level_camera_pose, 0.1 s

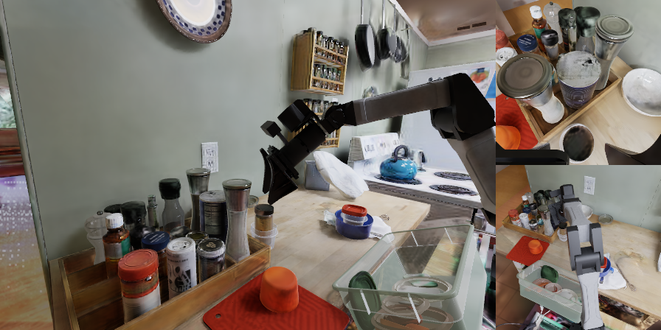R 58 186 552, -74 67 -5, -10 -3 99, 74. Camera 336, 0 19 98, 100 -1 0
R515546388426567495490497599074

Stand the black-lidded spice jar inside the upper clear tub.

R519539388421561495490495599074
